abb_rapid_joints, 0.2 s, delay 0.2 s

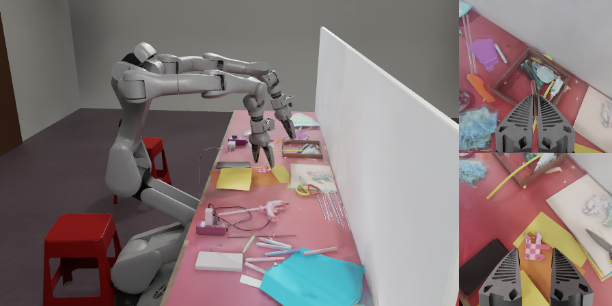R joints 22 12 -108 -51 122 -61 -17, 504 191 48, 14 20 -97, 79 -61 -1, 87. L joints -17 65 95 -66 -142 45 45, 646 485 92, 38 8 -92, 52 -84 14, 8. Camera 542 -1766 810, -10 93 -34, 99 10 0
T_ROB_R: MoveAbsJ [22.4,12.2,-108.2,-50.7,121.6,-61.5,-17.3], vmax, fine, tool0;
T_ROB_R: g_MoveTo 86.9;
T_ROB_L: MoveAbsJ [-17.1,65.3,95.3,-66.0,-141.9,44.7,45.4], vmax, fine, tool0;
T_ROB_L: g_MoveTo 8.2;

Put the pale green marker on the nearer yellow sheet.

T_ROB_R: MoveAbsJ [28.9,-10.1,-107.1,-77.0,121.2,-63.0,-19.2], vmax, fine, tool0;
T_ROB_R: g_MoveTo 76.0;
T_ROB_L: MoveAbsJ [-18.3,74.0,94.7,-87.5,-124.2,56.9,28.0], vmax, fine, tool0;
T_ROB_L: g_MoveTo 0.0;
